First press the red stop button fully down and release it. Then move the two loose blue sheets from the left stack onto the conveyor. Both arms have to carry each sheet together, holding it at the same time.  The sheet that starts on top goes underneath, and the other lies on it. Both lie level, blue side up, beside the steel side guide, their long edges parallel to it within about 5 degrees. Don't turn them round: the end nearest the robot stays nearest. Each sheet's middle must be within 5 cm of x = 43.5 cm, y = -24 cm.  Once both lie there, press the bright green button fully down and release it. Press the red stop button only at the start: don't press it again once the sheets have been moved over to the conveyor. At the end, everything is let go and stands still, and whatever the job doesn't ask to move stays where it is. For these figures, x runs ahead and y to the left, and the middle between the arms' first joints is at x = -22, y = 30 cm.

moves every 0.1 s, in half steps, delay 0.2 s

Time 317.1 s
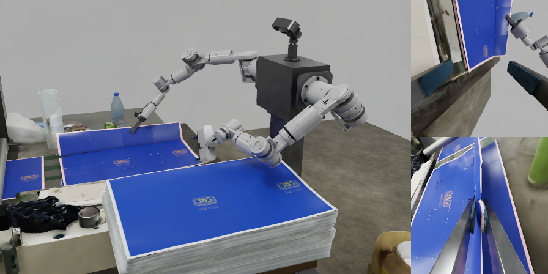C519 R398701832440566455471535589009e496604850 L492688731468551580490414550095e563650616

R497502504 L499496496
R497500504 L500496498
R496500501 L500496498
R496502501 L499496496e494490491
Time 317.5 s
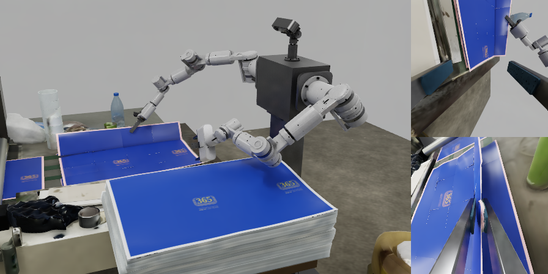C519 R397701833441567455470534589009e496606849 L492687730468551580490414550095e563649615

R497502504 L499498496e494490491
R497502504502498500492 L499496496
R498502502 L498496498
R498502502 L498496498
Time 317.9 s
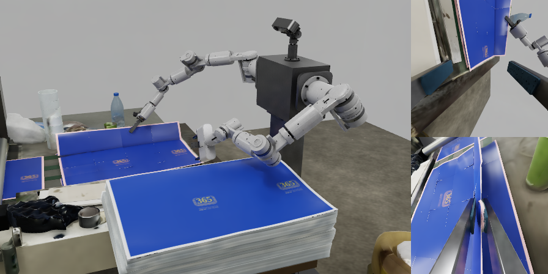C519 R396701833441567455470533589009e495607848 L492686730468551580490414550095e562648614

R495500503 L501496496
hold
hold
hold
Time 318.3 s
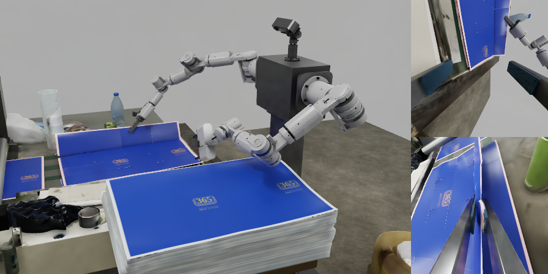C519 R396701834441567455469533589009e495608847 L492685729468551580490414550095e562648613

hold
hold
R500502502500500500532 L500504490491506504460
R499502504500500500532 L500508480482512507460
R499512504504500501540 L497508475482514509460
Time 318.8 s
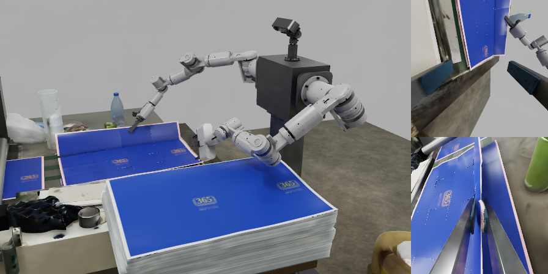C519 R395701834441567455469533589013e495609847 L492685729469551580491415551090e561647613

R499522506508500502530 L499510475482516509460
R498524508511500504536 L499510475482514507460
R497526507513500505523 L497510475482514507460
R497526506511500504524 L499510475482516509470
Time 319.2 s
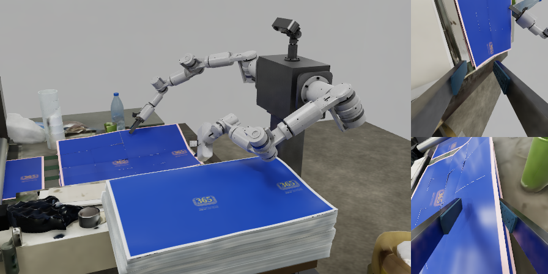C519 R395704835440568458469528591063e494610846 L492687724474560576502422562038e557641611

R499526506511500504514 L499508475482516509483
R498526508513500505506 L499508475480514508500e493490513
R497524507513500505500 L498508477482514507500e497494516
R496516511513500505500 L500510478482516507500
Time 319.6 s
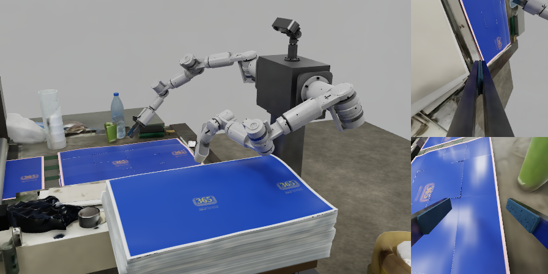C519 R394709837438569464468520593093e495610846 L492689719478567571513430570000e555636611

R495504515513500505500 L499510475482514509500
R498488510508500502500 L498508479484512507500
R499476504 L500508482487512506500e499500516
R498472502 L501506484487510506500e503506517
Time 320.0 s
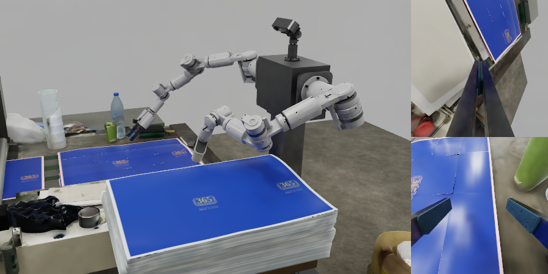C519 R394712839435571471468509594093e494609846 L491691713481576562527443578000e553633614

R498472498 L501508484487510504500
R501472496496500499500 L499506485489510506500
R501472496 L497504485489510506500
R500484498 L498508479484512507500
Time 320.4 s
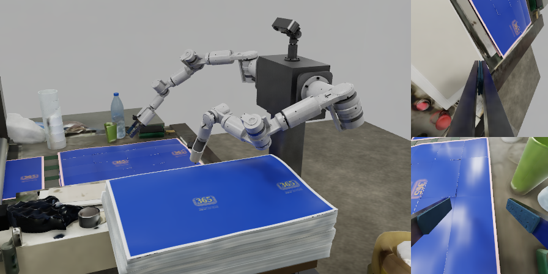C519 R394707838436571471467509594093e495604848 L491693709483581556535452580000e553632617

R498494500 L499508475482514507500e500502518
L499510475482516509500e502506521
L500510478482514507500
L499510475482516509500
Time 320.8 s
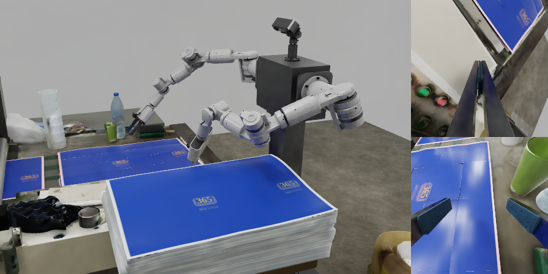C519 R394704838436571470467510594093e495601848 L491694705483586549544462581000e552630618

L497508475482516509500
L499510475480514508500e503502517
L499510475480514508500e504508519
L501512476482516507500
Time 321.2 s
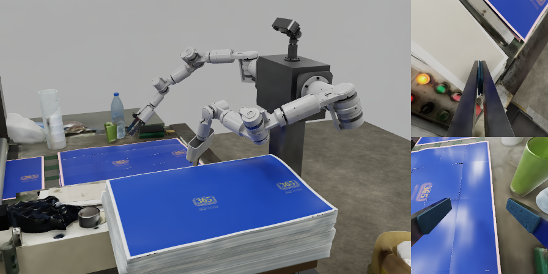C519 R394704838436571470467510594093e495601848 L490697700483591538557478579000e551628621

L499510475482516507500
L499510475482516509500
L499508475482516509500e504510511
L499508475482514509500e508514514
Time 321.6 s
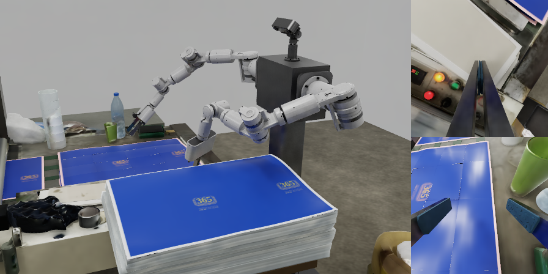C519 R394704838436571470467510594093e495601848 L490699694481594527566492574000e551628624

L501512476482514507500
L499512475482516507500
L498510477482514509500
L499510475482514509500e507514507
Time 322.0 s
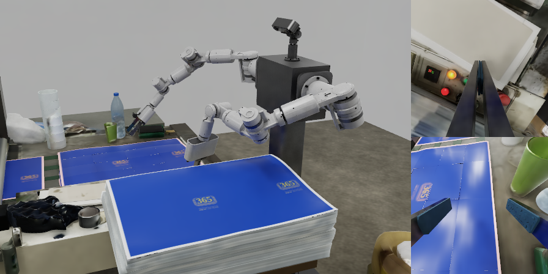C519 R394704838436571470467510594093e495601848 L490701689478596518574504568000e552630625

L499510475484514507500e509520508
L500514478485512505500
L501516476484512507500
L502514478487512506500
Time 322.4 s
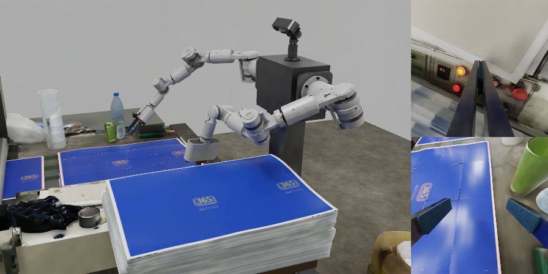C519 R394704838436571470467510594093e495601848 L490704683474596506580518557000e553631626

L500514478487510506500
L500514478487510506500e509522498
L502514478489510506500e511524496
L502516478489508506500
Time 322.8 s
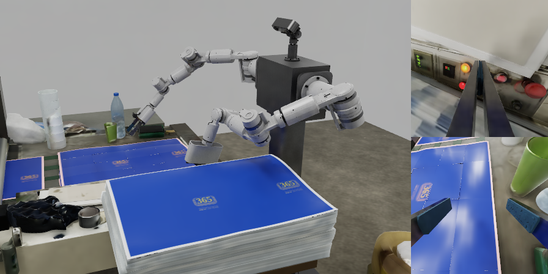C519 R394704838436571470467510594093e495601848 L490706679470595500583526549000e553632626

L500514480489510504500
L501512484491508504500
L501510484491506504500
L500512488493506503500
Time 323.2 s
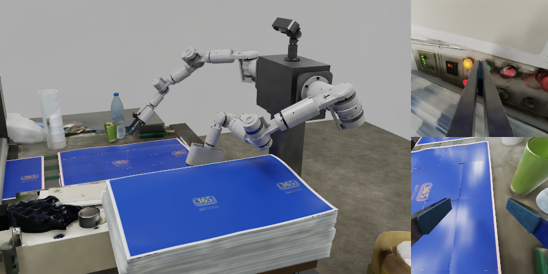C519 R394704838436571470467510594093e495601848 L490709674466594493586534539000e555636624

L500512490496506501500
L502512492496504501500
L499510494495502503500
L501508494496504501500
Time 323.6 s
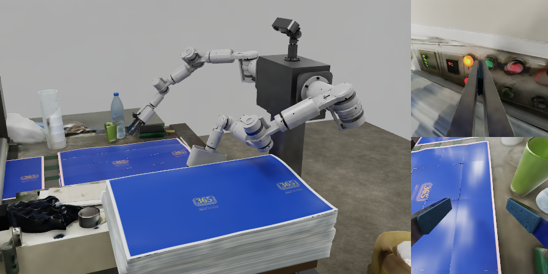C519 R394704838436571470467510594093e495601848 L490712672464593490587537534000e555637623

L501508494
L499508494498502502500
L500506498
L500506498
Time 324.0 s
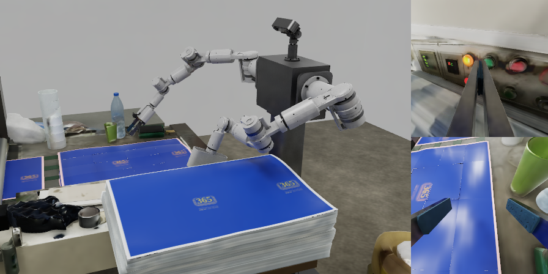C519 R394704838436571470467510594093e495601848 L490713671463592489587539531000e556638623

L500506500
L500506500
L500506500
L500504500498502502500
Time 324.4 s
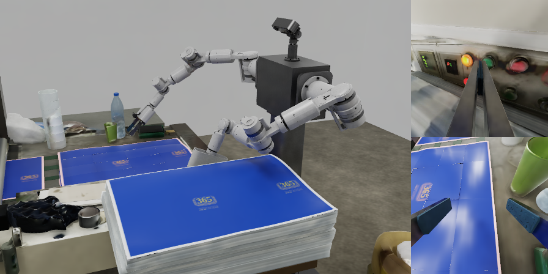C519 R394704838436571470467510594093e495601848 L491714671462592489587539530000e556639623

L500504500
L500506498
L500506498
L500504500e496492497
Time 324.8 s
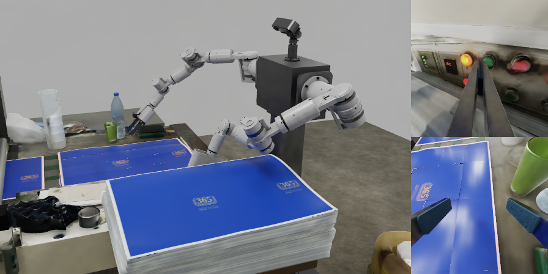C519 R394704838436571470467510594093e495601848 L490715670461592488587540529000e556639623

L500504500e496492497
L498504500
L500504500
L500506500
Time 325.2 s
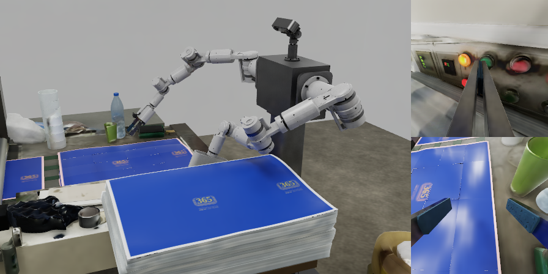C519 R394704838436571470467510594093e495601848 L491717670462592488587540529000e556639622

L500506500
hold
hold
hold
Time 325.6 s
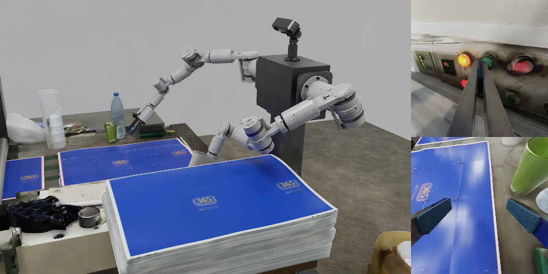C519 R394704838436571470467510594093e495601848 L491718670461592488587540529000e556639622

hold
L498502500
L498504502
L498506502
L498506502
L498504500
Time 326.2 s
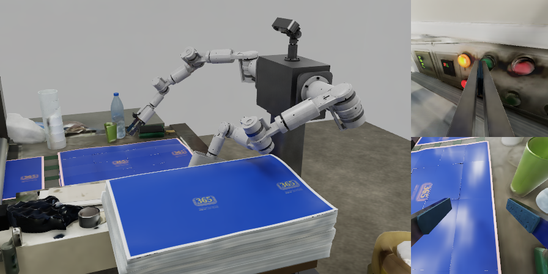C519 R394704838436571470467510594093e495601848 L490718670461591488587540529000e556639623

L498504500
L498504502
L498504502
hold
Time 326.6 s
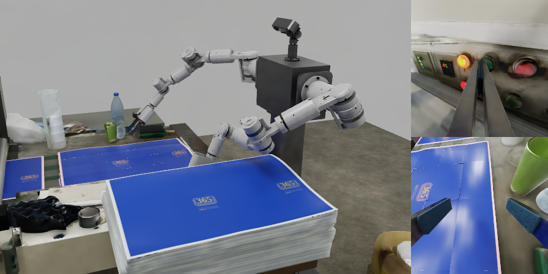C519 R394704838436571470467510594093e495601848 L490719670461591488587540529000e556639623

L500504500
L500506500
L500504500
L500504500
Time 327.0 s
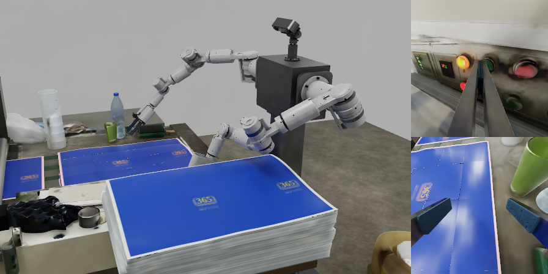C519 R394704838436571470467510594093e495601848 L490720670461591488587540529000e557640624

L500506500
L500506500
hold
hold
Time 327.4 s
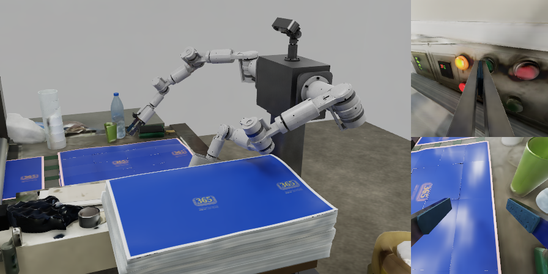C519 R394704838436571470467510594093e495601848 L490721670461591488587540529000e557640624

hold
hold
hold
L500502498
L500502500
L500502500
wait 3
L500488500
L500478500
L500474500
L498472500
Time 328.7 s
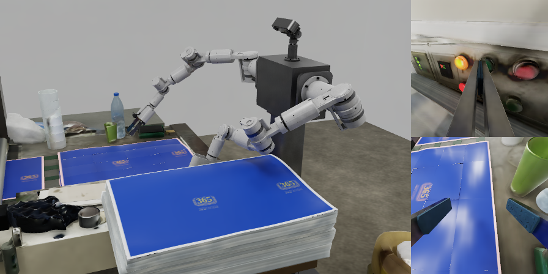C519 R394704838436571470467510594093e495601848 L490721670461591488587540529000e557640624

L502472500500500500540
L504472501500500500540
L506472501500500500540
L506474501500500500539
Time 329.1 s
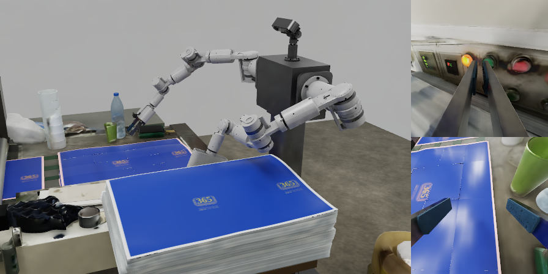C519 R394704838436571470467510594093e495601848 L490715670462592488587540529009e556638623

L504474501500500500525
L504472501500500500512
L506472501
L506474501
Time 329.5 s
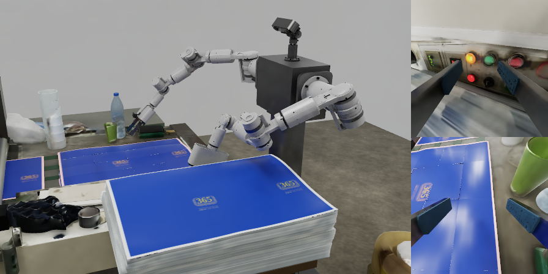C519 R394704838436571470467510594093e495601848 L491708671462592488587540528060e554635622

L502486500e501504504
Le505508505
hold
hold
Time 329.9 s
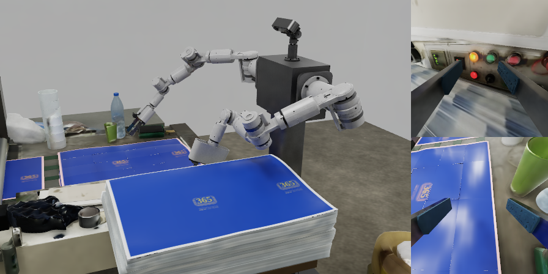C519 R394704838436571470467510594093e495601848 L492704671461591488587541529061e554634622

hold
hold
hold
hold
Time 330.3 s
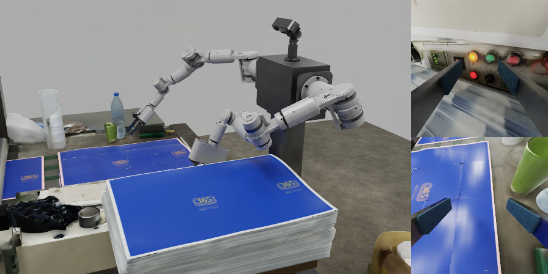C519 R394704838436571470467510594093e495601848 L492704671461591488587540529061e554635622

hold
hold
hold
hold
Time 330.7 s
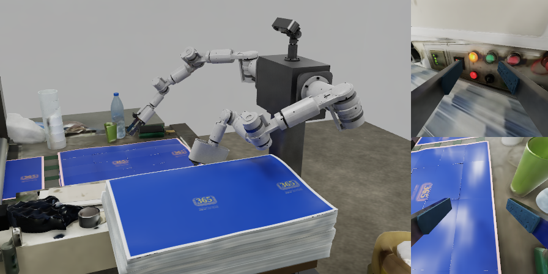C519 R394704838436571470467510594093e495601848 L492704671461591488587540529061e554635622

hold
hold
hold
hold
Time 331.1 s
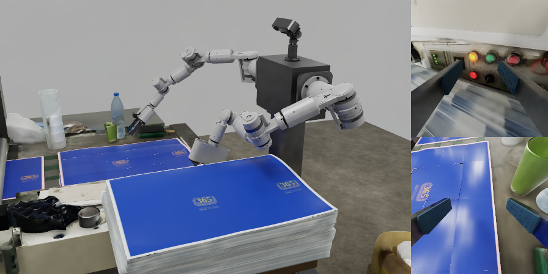C519 R394704838436571470467510594093e495601848 L492704671461591488587540529061e554635622

done
